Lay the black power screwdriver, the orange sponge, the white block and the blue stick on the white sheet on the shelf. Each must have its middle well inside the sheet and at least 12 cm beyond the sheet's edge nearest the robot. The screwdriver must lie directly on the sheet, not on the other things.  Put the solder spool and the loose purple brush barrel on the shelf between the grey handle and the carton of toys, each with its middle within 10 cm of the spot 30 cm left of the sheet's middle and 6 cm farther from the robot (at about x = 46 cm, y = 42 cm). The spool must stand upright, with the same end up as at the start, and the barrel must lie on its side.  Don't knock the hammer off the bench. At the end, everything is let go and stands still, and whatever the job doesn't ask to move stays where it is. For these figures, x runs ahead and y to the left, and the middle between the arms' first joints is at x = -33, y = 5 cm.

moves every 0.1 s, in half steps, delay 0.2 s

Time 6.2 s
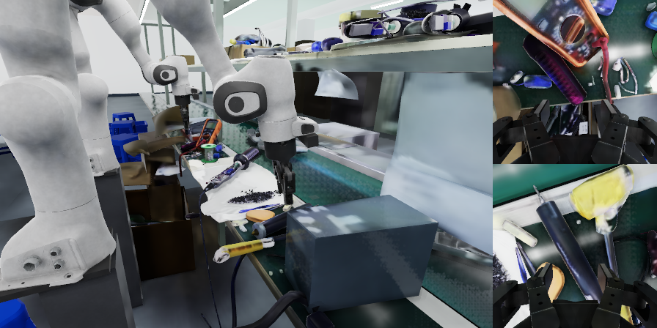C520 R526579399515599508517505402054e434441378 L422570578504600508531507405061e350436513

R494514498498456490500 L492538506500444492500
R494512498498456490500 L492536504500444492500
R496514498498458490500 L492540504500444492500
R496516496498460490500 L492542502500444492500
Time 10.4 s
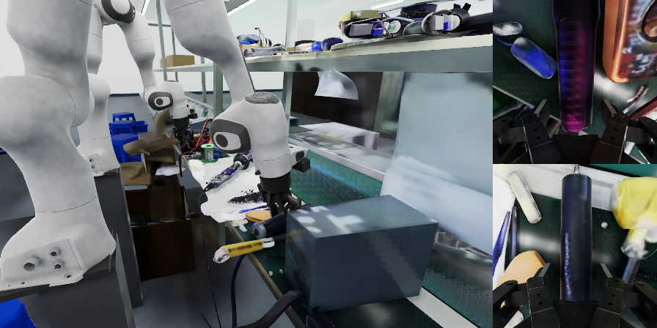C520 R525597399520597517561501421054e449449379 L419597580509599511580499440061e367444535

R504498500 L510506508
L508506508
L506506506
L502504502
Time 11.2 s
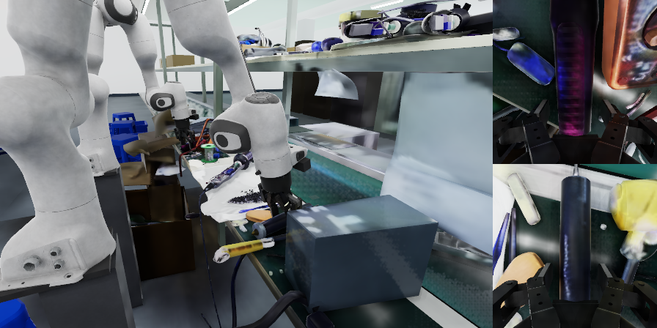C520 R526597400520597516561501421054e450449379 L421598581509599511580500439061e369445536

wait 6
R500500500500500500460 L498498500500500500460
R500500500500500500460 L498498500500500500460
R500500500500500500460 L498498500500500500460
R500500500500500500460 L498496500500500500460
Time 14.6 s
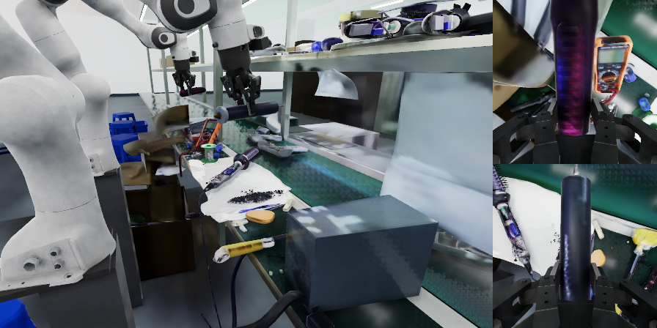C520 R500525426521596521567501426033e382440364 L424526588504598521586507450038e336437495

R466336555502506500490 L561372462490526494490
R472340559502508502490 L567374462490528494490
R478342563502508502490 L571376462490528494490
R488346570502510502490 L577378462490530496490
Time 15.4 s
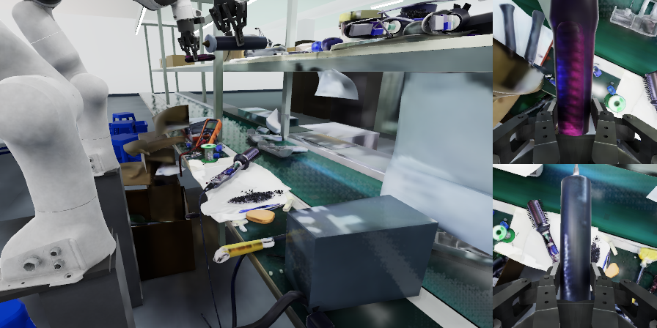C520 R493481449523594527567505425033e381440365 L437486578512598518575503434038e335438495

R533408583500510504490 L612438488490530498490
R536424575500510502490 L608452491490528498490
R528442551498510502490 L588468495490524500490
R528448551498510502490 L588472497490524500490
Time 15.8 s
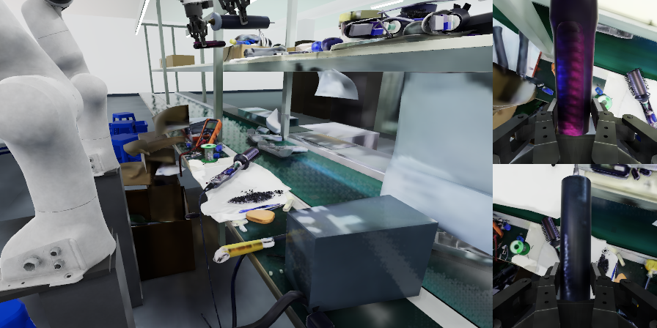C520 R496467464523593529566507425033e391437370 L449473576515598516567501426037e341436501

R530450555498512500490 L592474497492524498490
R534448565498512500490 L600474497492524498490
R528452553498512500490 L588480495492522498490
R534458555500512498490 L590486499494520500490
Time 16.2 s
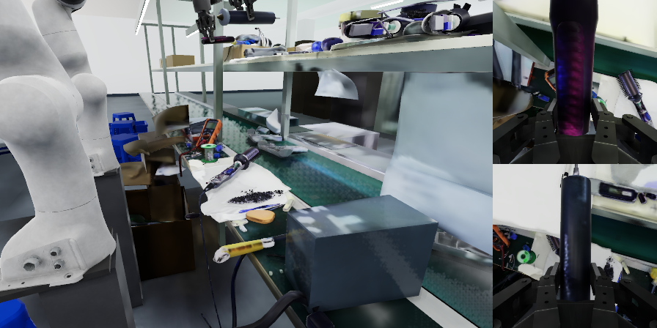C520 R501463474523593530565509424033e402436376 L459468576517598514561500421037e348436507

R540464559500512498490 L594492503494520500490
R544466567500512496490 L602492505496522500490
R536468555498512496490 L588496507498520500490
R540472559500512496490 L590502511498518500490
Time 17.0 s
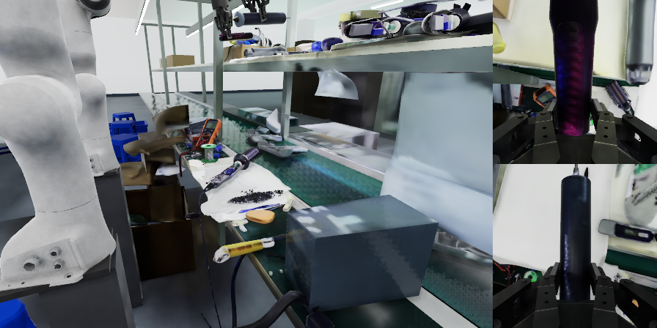C520 R512461495526592531562509422033e422439387 L479465576520597511552499415037e363439519

R548482564500516488490 L588522515498512502490
R554484570500518486490 L595524517498512500490
R544482557500516488490 L584522513498510500490
R544494557500518488490 L580534513496508502490
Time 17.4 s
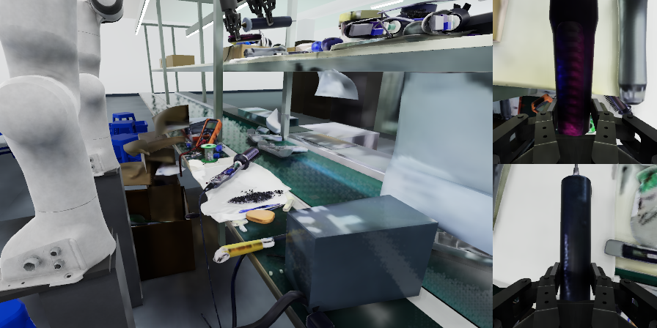C520 R518463505530591530560507420033e431444394 L489467578520597511549500413037e372443524

R544502551498518488490 L574542510496506504490
R542504547496520486490 L570546510496506504490
R539502541496518488490 L566546508496504504490
R527490525498516490490 L552534506496504502490
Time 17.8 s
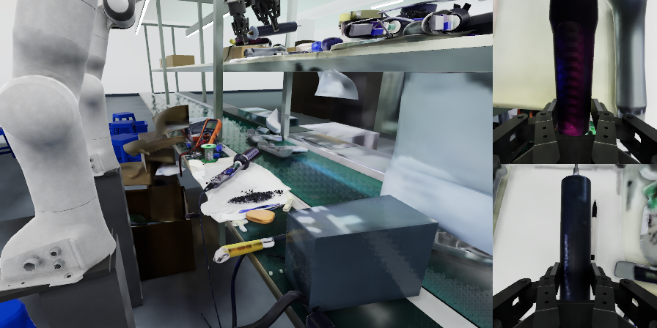C520 R524467514534589528557504418033e438450402 L497471580519598511547501412037e380447529

R516490509496514496490 L540532501494502504490
R510488494494512498490 L528530499494502506490
R506488488492512500490 L522530499494502506490
R504486488492512500490 L522530499494502504490
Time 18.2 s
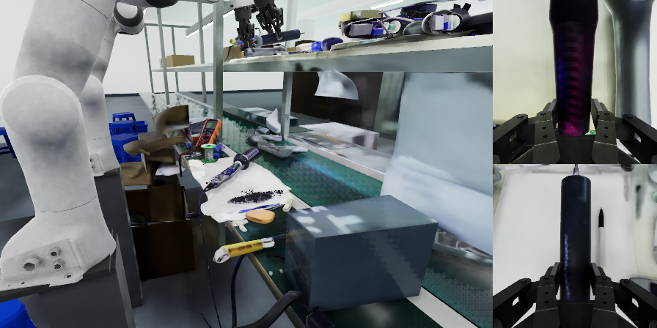C520 R528473520536589527554503416033e443455408 L502476581517598510546501411037e386452532

R502486490492510500490 L522528499496502504490
R502486492494510498490 L520528497496502504490
R502486492494510498490 L520526497496502504490
R502484490494508498490 L518526495496502504490
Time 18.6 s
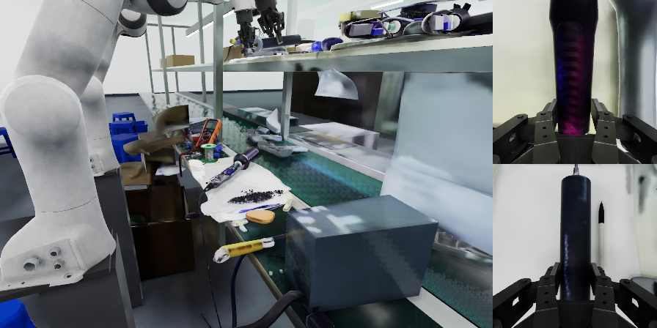C520 R529476520533591524553503416033e445458411 L503479582515599509546501411037e389454533

R500482488494508498490 L518524497496502504490
R500474488494508496490 L518520497
R498470488494508494490 L518516497
R496466488496508494490 L518514497
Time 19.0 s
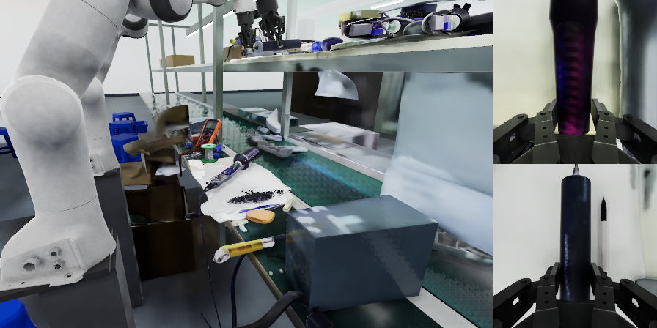C520 R529479521530593523553504415033e446461413 L503481582513599508546501411037e390455533

R496464486496508492490 L516512497
R499466484496508492490 L516512497
R499466484494508492490 L516512497
R496470486496508494490 L516512499
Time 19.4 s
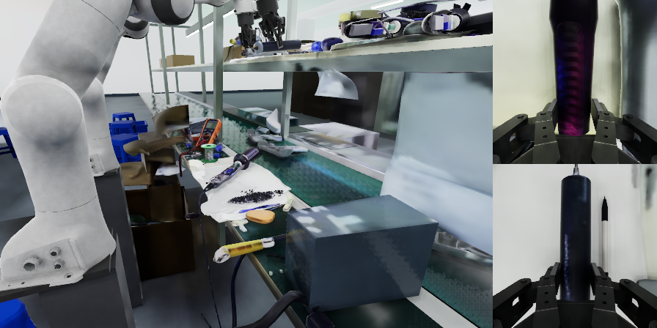C520 R529479521530593522553504415033e446462414 L503482582512599508546501411037e390455533

R494478490498506496490 L512508500
R498488496 L506504502
R500498494
R502502494 L498496502
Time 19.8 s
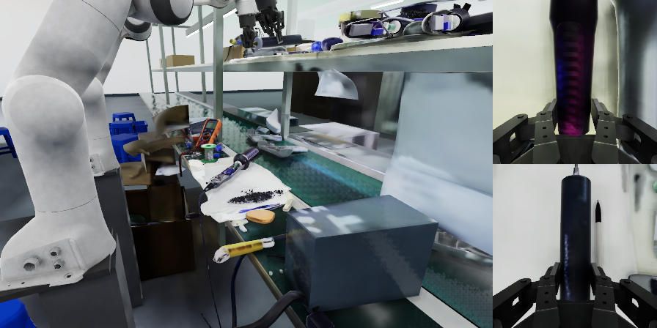C520 R529475520533592521551501414033e445462415 L505484581512599507546500411037e392457534

R500504496 L496496500
L496498500
hold
hold
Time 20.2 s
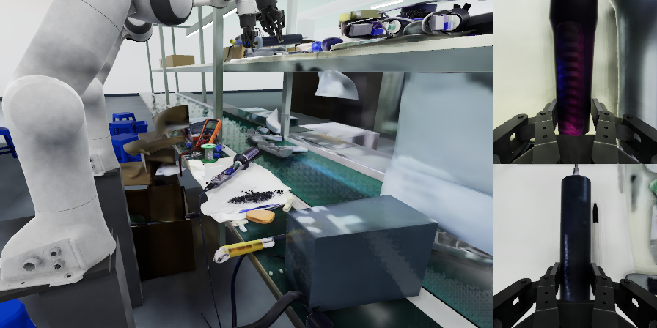C520 R529475519534592520550501413033e445462415 L505483581512599506546500411037e393458534

hold
hold
hold
hold
hold
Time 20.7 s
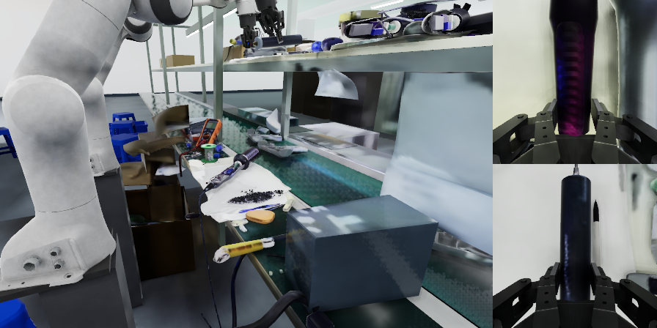C520 R529475519533592519550500413033e445462415 L505483582512599506546500411037e393458534

hold
hold
R504500502
R502500504
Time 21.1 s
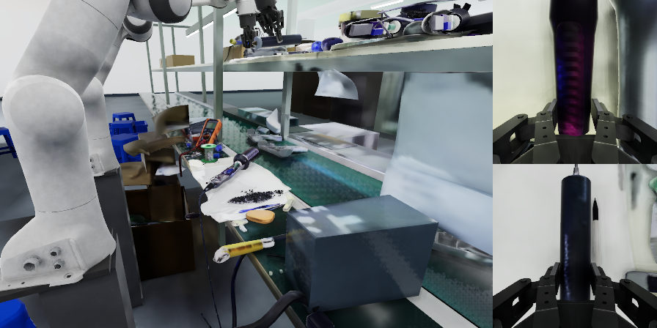C520 R529475519534592519550500413033e445461414 L505483582512599506546500411037e393458534

R502500506
R500500506
R500500506
R500500504
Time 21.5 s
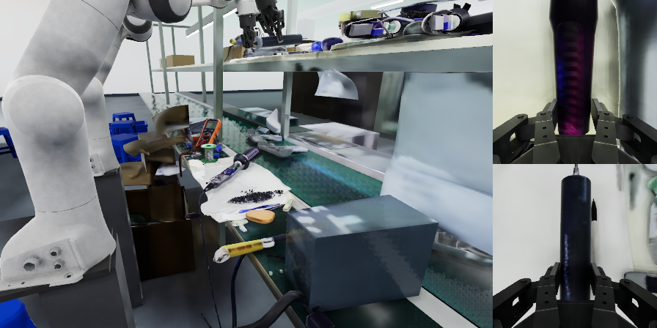C520 R529475519534592519550500413033e445461414 L505483581512599506546500411037e393457534

hold
hold
hold
R502514502 L504500500500500498515
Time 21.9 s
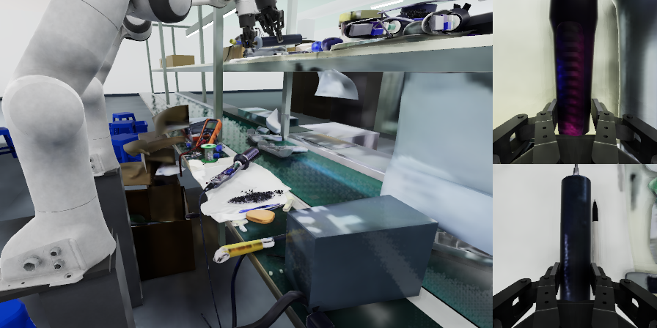C520 R529475519534592519550500413033e445461414 L505483581512599507546501411037e392457534

R500528502 L504500500500500498515
R500532502 L504498500500500498515
R496528496 L504498500500500498509
R492514494498500500514 L492472494502500494500
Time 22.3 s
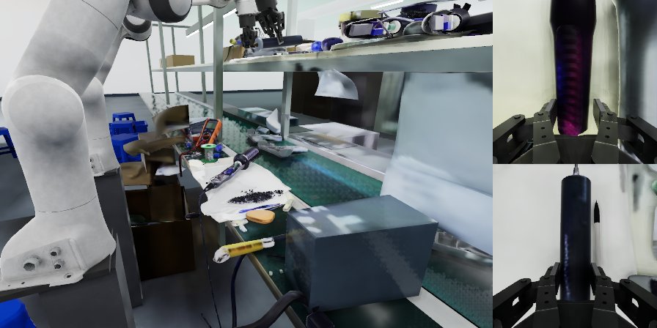C520 R530477520534592520550501413033e445461414 L505483581512599507546501411047e392457534

R490502492498500500514 L482446487504502488500
R490496492500500500514 L480448487504502490500
R490498490498502502508 L459444477502502490500
R492510490 L447450466502502492500
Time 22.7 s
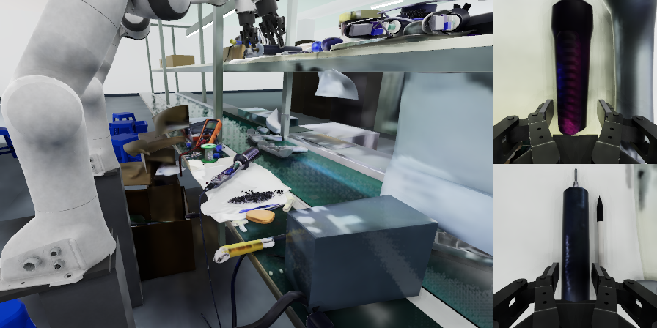C520 R530479520534592521551501414043e445460413 L505479581515598509545501411052e390455533

R485494481498502502500 L433464458500502494500
R475470473500504500500 L424474450
R475458473 L435488456
R459454457504504502500 L437498458498502500500
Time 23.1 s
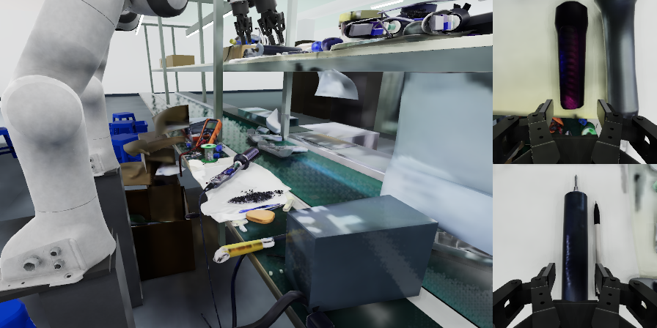C520 R529477520535591521550501413047e444458411 L499471577520597511544501410052e381448528

R448462442502506506500 L443506460
R440472428502508510500 L441508460498504500500
R450482438500508508500 L453508466
R446496434498510510500 L451506464
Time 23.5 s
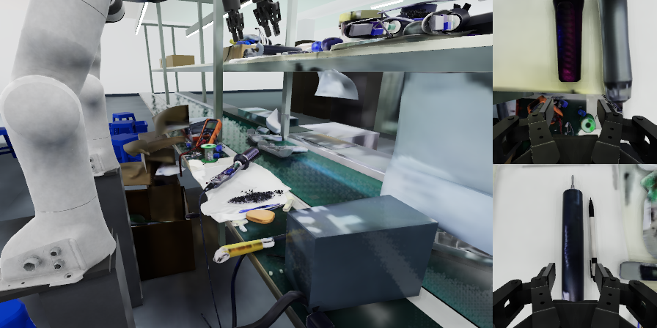C520 R524469515534591523549504413047e440452406 L490469572520597511544501410052e371442522

R442506430498510514500 L449508462498504500500
R436514422497512516500 L443510458498506500500
R448512432498510514500 L453508464498506498500
R446516426496512514500 L453510462498506498500
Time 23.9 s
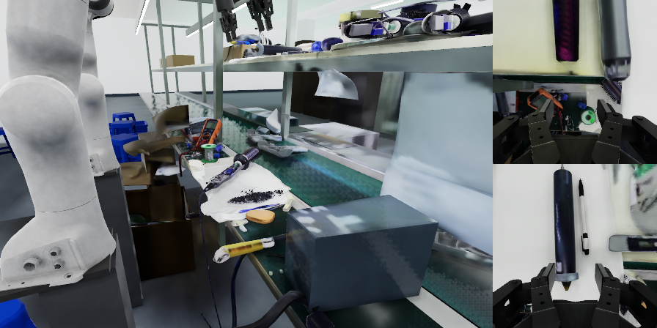C520 R516467506530593522544507411047e433446398 L482469567519598511543502410052e363439517

R442522424496512514500 L451514460498506498500
R437526418493512516500 L447518456498506500500
R446522426494510512500 L457516463498506498500
R448526422494512512500 L457520463498506498500
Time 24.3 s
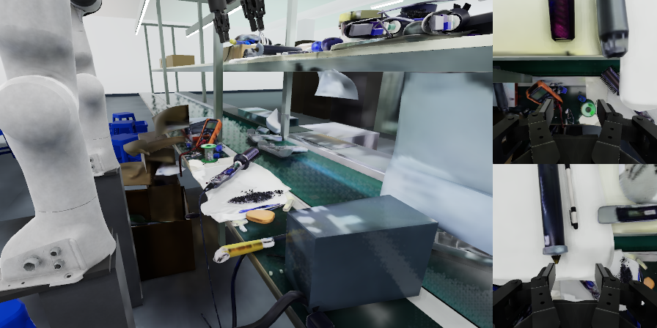C520 R509469497524595520539510408047e425441391 L475471562518598510541502409052e355437511

R449534420494514512500 L459526463498506498500
R447542414494514514500 L455532461496506498500
R456534429494512512500 L465526465498506498500
R460540429494512510500 L467532467498506498500
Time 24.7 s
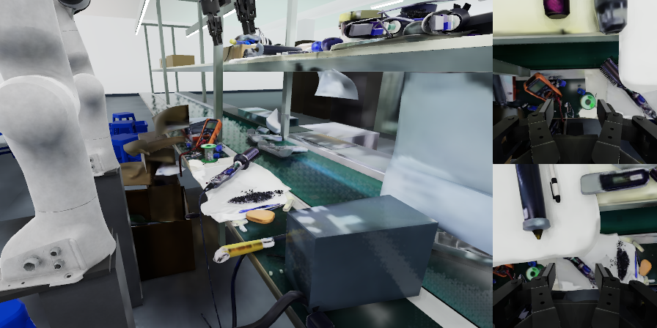C520 R502473487520597517533510406047e416438385 L468475558518598510539502408052e348436506

R464548429496514510500 L471538465498506498500
R466558427496514510500 L471546463498508496500
R474548439498512508500 L477538467498506496500
R484552445498512506500 L481544467498506496500
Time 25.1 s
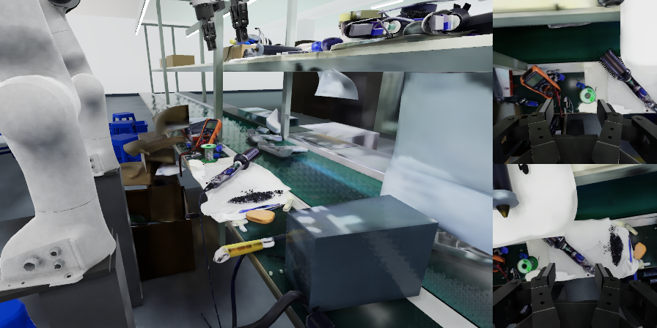C520 R496480477515598512526508404047e409437380 L462480554517598509537502407052e342436502

R490558450500514504500 L483548467498506496500
R494568450500514504500 L483556467498508496500
R495556460500512504500 L489546472498506496500
R501558460502512504500 L491548474498506496533
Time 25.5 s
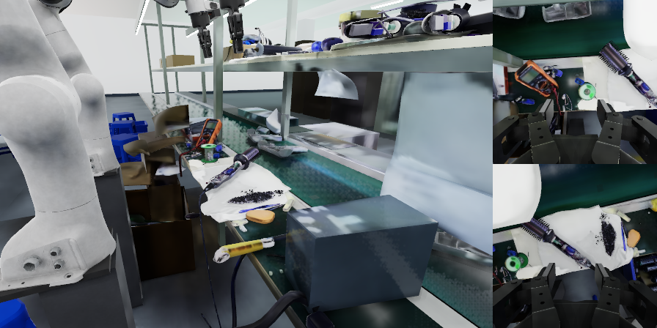C520 R494489468513599508518506402047e403436376 L458488551517598508535502406052e337437498

R505560462502514502500 L493552474498506496533
R509568460502514502500 L495558474496506496530
R509556468502512502500 L499546476496506496521
R511558468502512502527 L501548476498506496513
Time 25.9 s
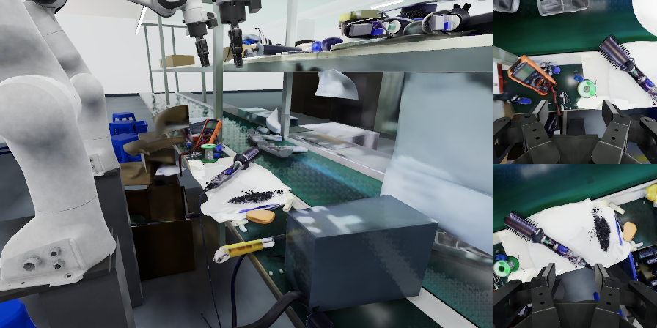C520 R494500461511599506511505401047e400436374 L455498549517598508534502406068e334437496

R513560468502512502527 L503550476498506496500
R515566464502514502524 L503558474498506496500
R513554472502512502516 L503546476
R515556470502512502508 L505548476
